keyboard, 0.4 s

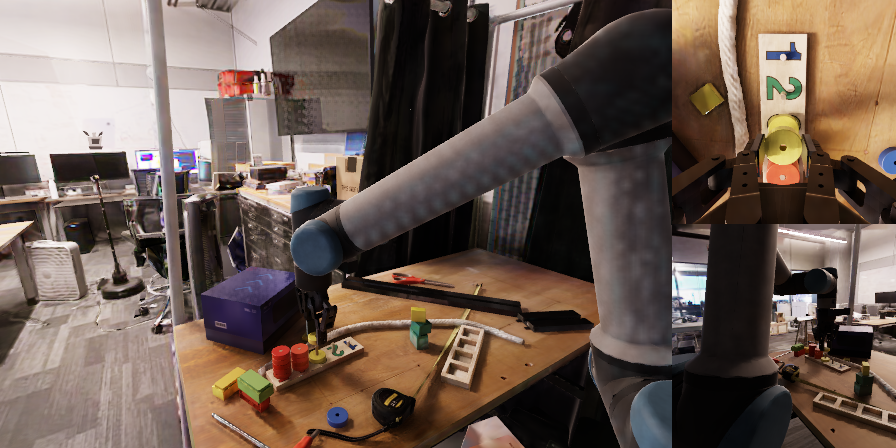R -51 392 634, 0 100 0, 55 0 -83, 32. Camera 471, -1 24 97, 100 3 0

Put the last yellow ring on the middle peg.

> d1 f8 x32
